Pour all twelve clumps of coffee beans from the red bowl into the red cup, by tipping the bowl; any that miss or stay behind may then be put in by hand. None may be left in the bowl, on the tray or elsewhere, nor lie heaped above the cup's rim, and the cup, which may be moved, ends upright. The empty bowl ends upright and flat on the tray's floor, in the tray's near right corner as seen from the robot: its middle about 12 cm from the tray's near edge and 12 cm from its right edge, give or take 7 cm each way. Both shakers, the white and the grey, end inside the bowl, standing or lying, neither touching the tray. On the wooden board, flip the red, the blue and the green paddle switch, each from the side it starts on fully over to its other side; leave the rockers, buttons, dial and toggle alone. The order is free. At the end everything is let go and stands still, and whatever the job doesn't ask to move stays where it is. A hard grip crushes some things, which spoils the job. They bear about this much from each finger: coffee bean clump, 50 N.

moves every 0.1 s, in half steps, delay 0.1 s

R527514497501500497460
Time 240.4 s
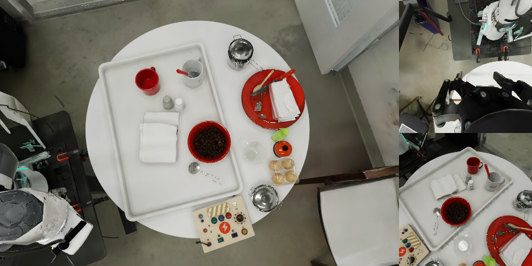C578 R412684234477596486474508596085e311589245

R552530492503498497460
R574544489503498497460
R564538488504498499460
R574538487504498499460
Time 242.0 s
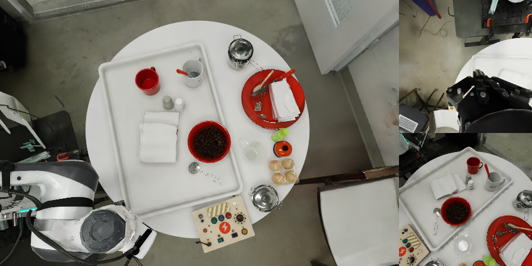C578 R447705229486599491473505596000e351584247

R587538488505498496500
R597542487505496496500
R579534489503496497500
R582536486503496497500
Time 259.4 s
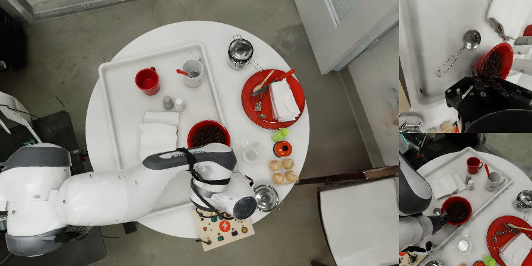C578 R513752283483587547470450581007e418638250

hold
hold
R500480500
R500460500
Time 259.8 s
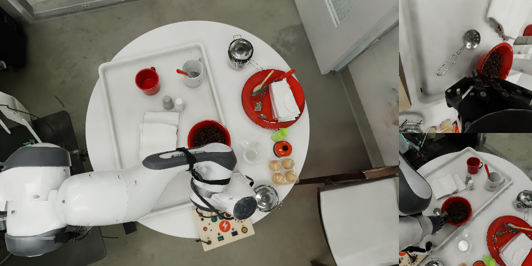C578 R513751283483587547470450581007e418638250

R495418504
R486384509496498501493
R462368524489496498493
R442366540479496495493
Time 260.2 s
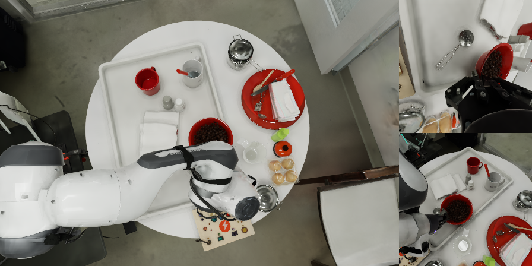C578 R514741284485587547470451582007e415632251

R414388558468494492493
R399408568457494487493
R395438563457496486493
R398456555459496485493
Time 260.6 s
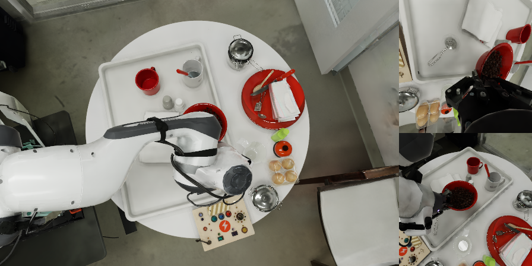C578 R506724294487593535466463586007e405615257

R406470541461496486493
R416474534463496485493
R423476535462498484493
R430474537464498483493
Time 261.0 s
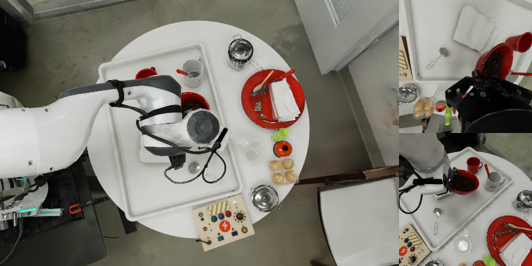C578 R492719304492598518463481591007e392603265

R433472545464496483493
R434470549466496482493
R440470547466496482493
R443470548466496482493
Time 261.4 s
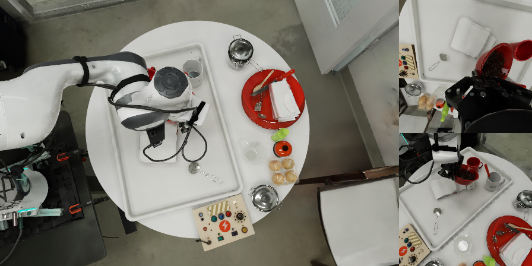C578 R481716312498600501461499592007e383597269

R445470547466496482493
R450470545469496483493
R466474529476496487493
R474474522477496489493
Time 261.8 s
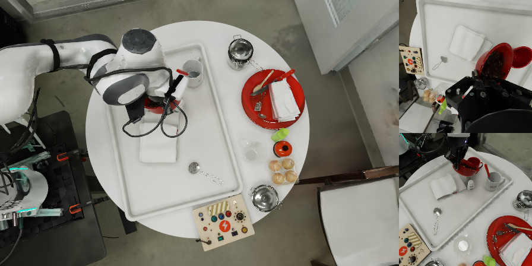C578 R472713320505599487460514591007e377594273

R482476515480498490493
R486478514480498492493
R489480517482498491493
R493480515485496493493
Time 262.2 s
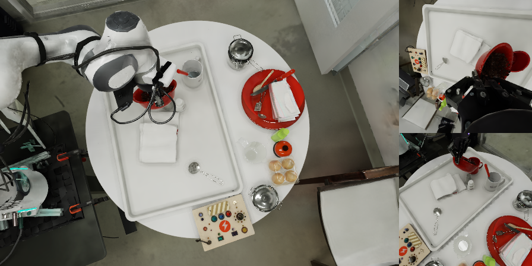C578 R465711324509597478461523589007e373593274

R496480514487496492493
R500480511487498494493
R500480511487498494493
R500482511487498494493
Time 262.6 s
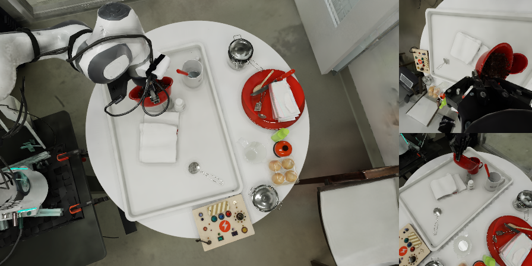C578 R462710326511596474461528588007e372593276

R502482512487496494493
R508482510489496493493
R513482508492496494493
R517484505494498496493
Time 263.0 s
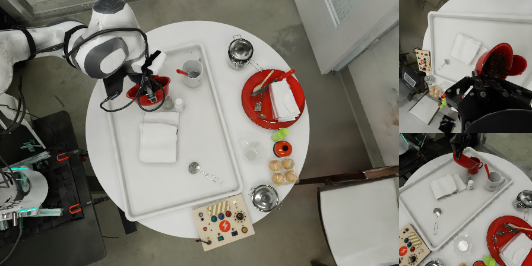C578 R460710327512595471461531587007e371593276

R517484505494498496493
R516484503494498496493
R516484503494498496493
R517486505495498498493
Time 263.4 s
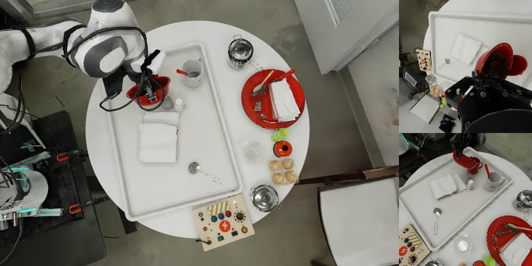C578 R460709327513595470461532586007e371593276

R513490508
R509496507
R506502506
R503508503
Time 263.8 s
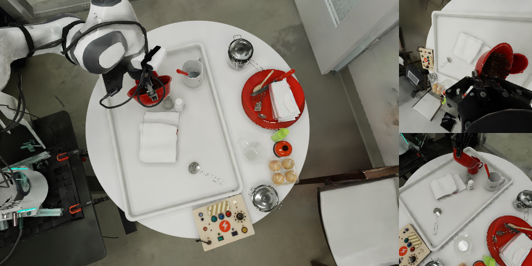C578 R462707328514594469461534585007e371593277

R503510503
R503510501
R503506501
hold
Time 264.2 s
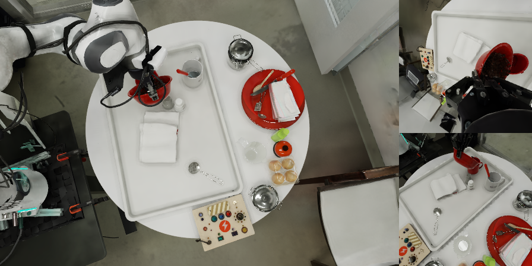C578 R462708328514594469460534585007e371593277

hold
hold
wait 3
R491500522487500492493
R482500545472500487493
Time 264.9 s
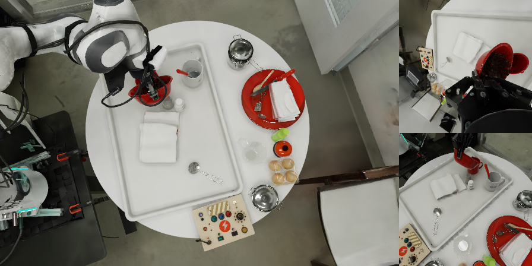C578 R462708328514594468461535585007e372594278

R474498560459500480493
R471496569454500478493
R480496562457500481493
R490494550462502484493
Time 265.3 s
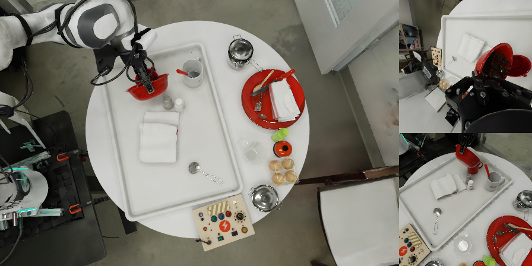C578 R458706335523584451464554576007e372597285

R497494539467502486493
R501494534469502485493
R499494534472502487493
R494494536472502487493
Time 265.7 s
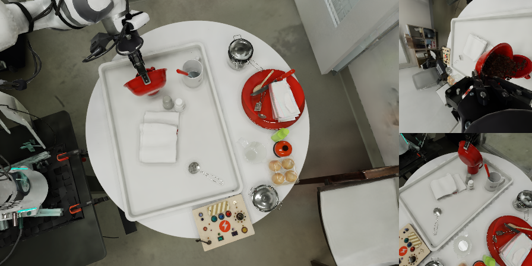C578 R456705341529573438469568566007e373603294

R491494539470502487493
R489494540467502486493
R488496544467502486493
R490498544467502486493
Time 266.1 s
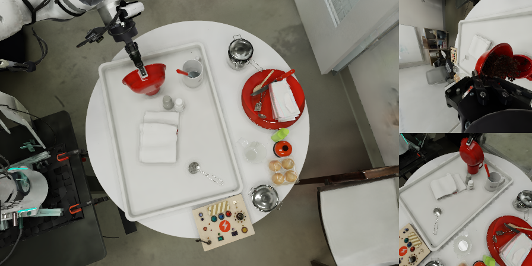C578 R453703345533561428474579555007e373609303

R494502536473500488493
R496504531475500490493
R499504526478502493493
R500502523480502492493
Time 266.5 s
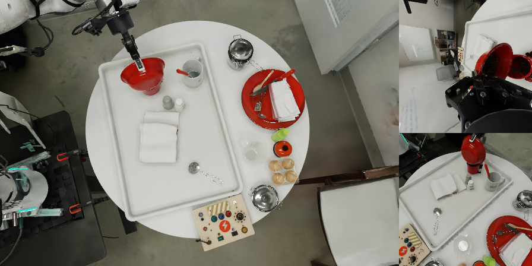C578 R451702350537550422479587545007e372617310

R499502522483502493493
R499504522483500493493
R497504520483500495493
R498504518484500497493
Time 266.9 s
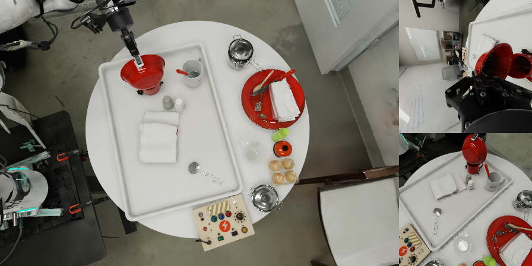C578 R450702353538542418483591539007e372623315

R500504513489500498493
R503504508492500501493
R503502503494500502493
R504502501495500504493
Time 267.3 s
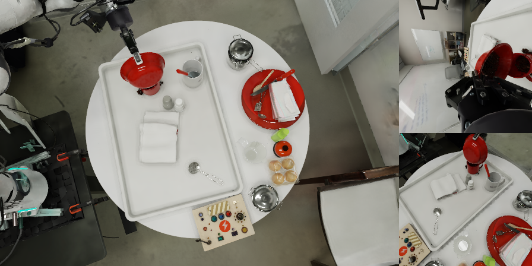C578 R450702355539537416486593535007e371628318

R504502499495498504493
R502502499495498504493
hold
hold
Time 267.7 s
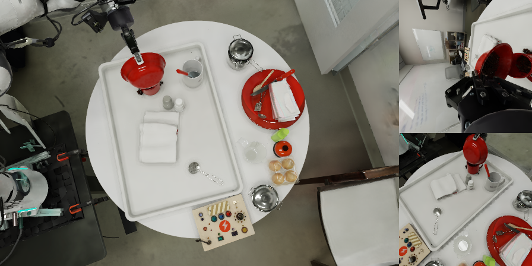C578 R450702355539536415485593533007e371629319

hold
hold
hold
hold
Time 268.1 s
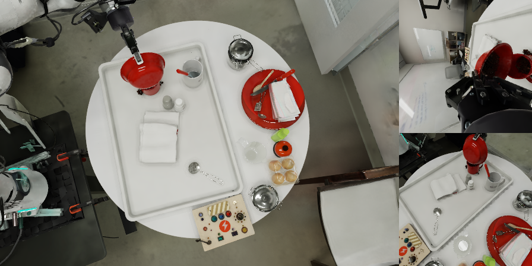C578 R450702355539536415484593532007e371629319

R499478498
R499456498
R503436473511500507493
R505422447522498514493
R507444417532496518493
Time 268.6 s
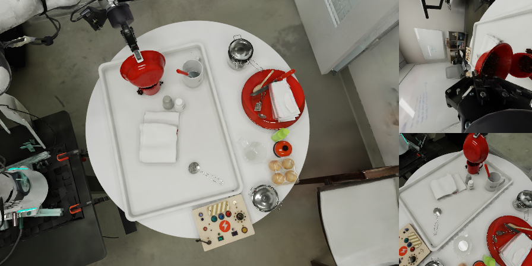C578 R451698355539536415484593533007e371626317

R503478395540496524493
R492506394538496525493
R481528392538494525493
R474542395541494526493
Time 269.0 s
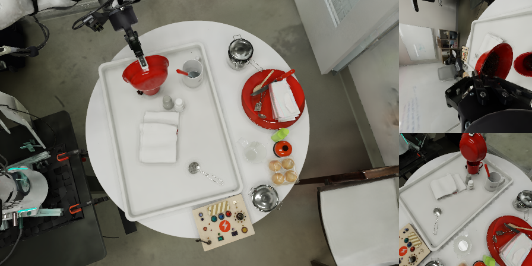C578 R457692345536551422476586545007e372612306

R469544405538494523493
R468544403540494524493
R470544402542494523493
R468540409540496522493
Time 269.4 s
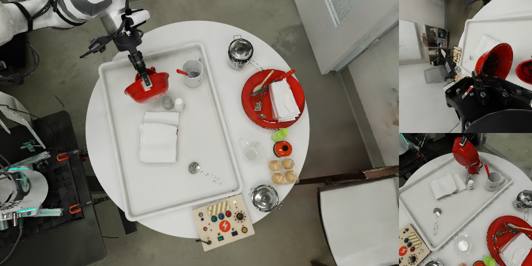C578 R459698332532566432466575557007e371601293

R469538407541496521493
R470540409542496523493
R470538415541498521493
R472538414541498521493
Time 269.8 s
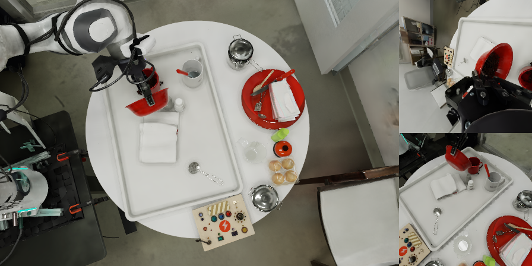C578 R460704319525579444457561566007e369594281

R473536416543498521493
R471534423543498519493
R473534423543498519493
R475534422543500519493
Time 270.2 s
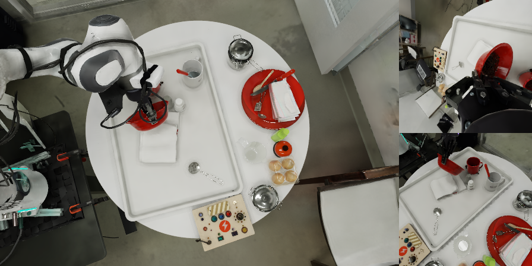C578 R461710306516589458450545574007e368591272

R475530430542500517493
R479530429542500517493
R481530428542500517493
R483528434539500514493
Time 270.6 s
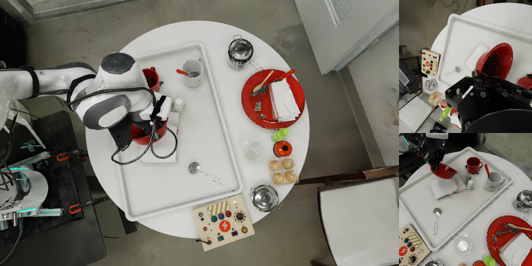C578 R462716294506596473444526579007e367589266

R487528433541502513493
R489530432541502515493
R491528438539502514493
R498532433539502514493
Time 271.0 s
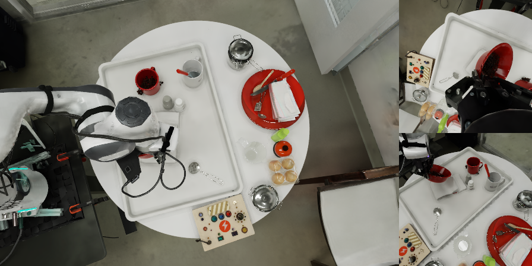C578 R461720284497599488441508581007e369589263

R501538430539504514493
R503538435534504513493
R506540432533504516493
R510540433534504518493
